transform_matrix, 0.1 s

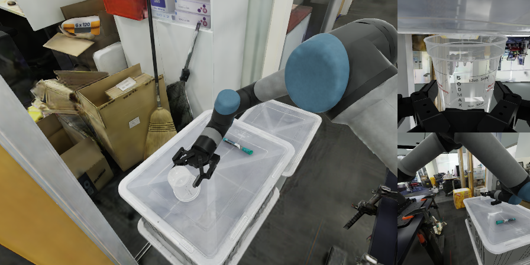R 688 114 108, -8 99 -13, -100 -8 1, 76. Camera 385 408 713, 44 -56 -70, -81 -58 -5
matrix: -0.002 -0.997 -0.083 0.688 -0.130 -0.082 0.988 0.114 -0.991 0.012 -0.130 0.108; gripper: 0.076

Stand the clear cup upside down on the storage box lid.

matrix: -0.003 -0.996 -0.084 0.689 -0.130 -0.083 0.988 0.108 -0.992 0.014 -0.129 0.079
